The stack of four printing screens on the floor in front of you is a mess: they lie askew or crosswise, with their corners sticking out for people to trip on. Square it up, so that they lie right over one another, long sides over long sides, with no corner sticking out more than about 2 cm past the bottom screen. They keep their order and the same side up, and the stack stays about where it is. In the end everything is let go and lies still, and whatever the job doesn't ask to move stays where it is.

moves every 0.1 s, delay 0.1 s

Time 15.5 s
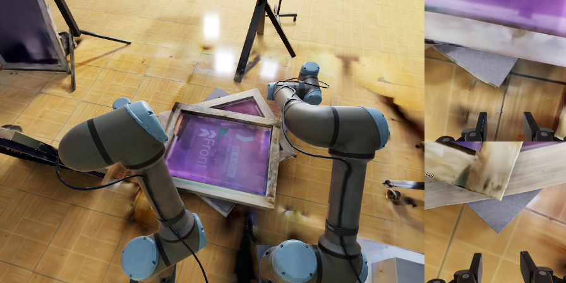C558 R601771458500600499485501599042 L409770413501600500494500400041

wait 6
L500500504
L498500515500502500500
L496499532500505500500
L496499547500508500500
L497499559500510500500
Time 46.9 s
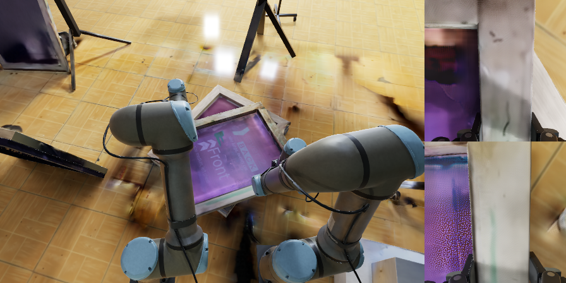C558 R570780368500600499533499406053 L459781447500600499467501594048

L501498500
hold
L501498500
L501498501
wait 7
R501500506500499500490 L498499500500499500490
R502500512500497500490 L495499499500497500490
R504500517500496500490 L493499499500496500490
R504500517500495500490 L493499498500496500490
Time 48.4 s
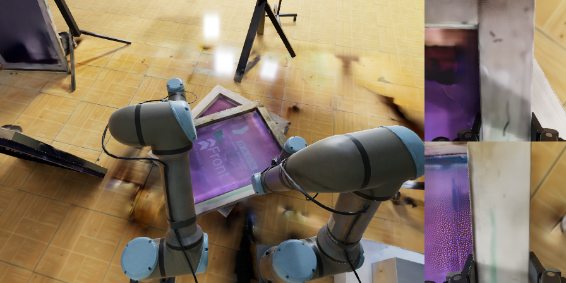C558 R570779371500600500535500406053 L458781447500600499465501594048

R504500517500496500490 L493499498500496500490
R503500515500496500490 L494499498500496500490
R503500515500496500490 L494498499500496500490
R503500515500496500490 L494498499500496500490
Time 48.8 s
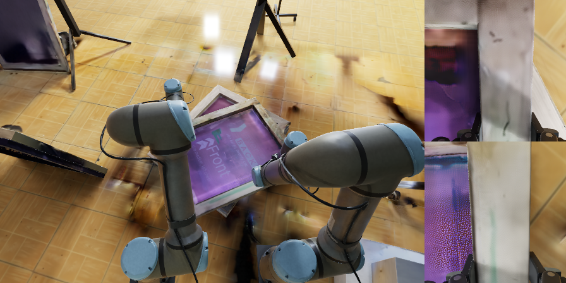C558 R571779376500600500540500408053 L455781446500600499460501592048

R503500517500496500490 L494498498500496500490
R503501516500496500490 L494499497500496500490
R503501517500496500490 L494499498500496500490
R502501517500496500490 L494499498500496500490
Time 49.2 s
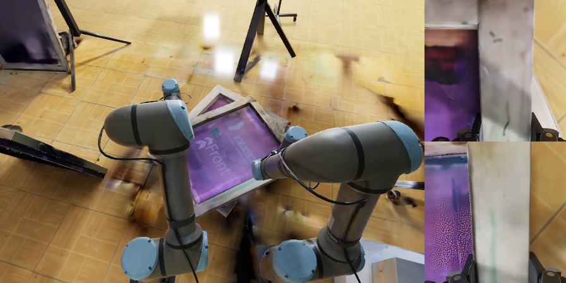C558 R572779382500600500545500410053 L453781446500600499456501590048

R502500517500496500490 L494499498500496500490
R502500517500496500490 L494499497500496500490
R503500518500495500490 L495499497500496500490
R502500518500495500490 L495499497500496500490
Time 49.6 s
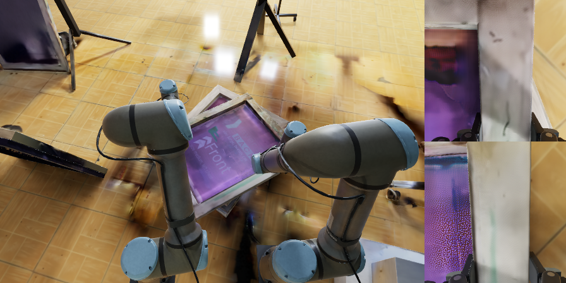C558 R573779388500600500549500413053 L450781445500600499451501587048

R502500517500496500490 L495499497500496500490
R502500517500496500490 L495499498501496500490
R501501511 L497499499501497500490
R501501511500497501490 L497499499500497499490
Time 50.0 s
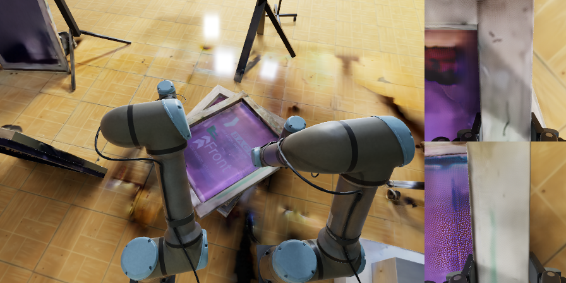C558 R574779394500600500554500416053 L448781444500600499447501585048

R501501512500497500490 L497498498500497499490
R501501517500496500490 L496498498500496499490
R501500517500496500490 L496498498501496500490
R501501517500496500490 L496499498500496500490
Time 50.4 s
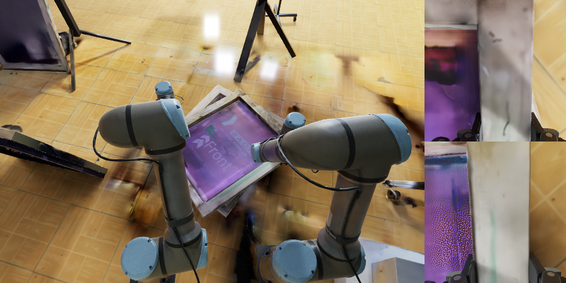C558 R574780398500600500557500418053 L446781443500600499443501582048

R501500517500495500490 L496499497500496500490
R501501517500495500490 L496499497500496500490
R501500517500495500490 L496499497500496500490
R500501517500496500490 L497498498500496500490
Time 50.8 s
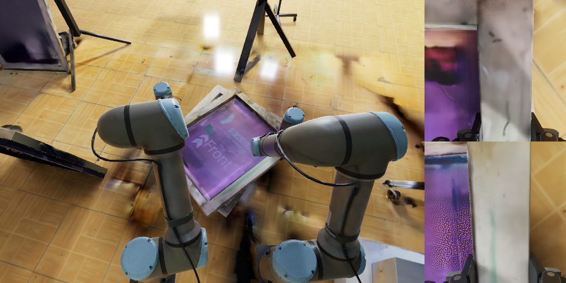C558 R575780404500600500562500421053 L444781442500600499439501579048

R500501517500496500490 L496498498500496500490
R500501517499496500490 L497498497500495500490
R500501516499496501490 L497499497501496500490
R500500516500496501490 L497499498501496500490
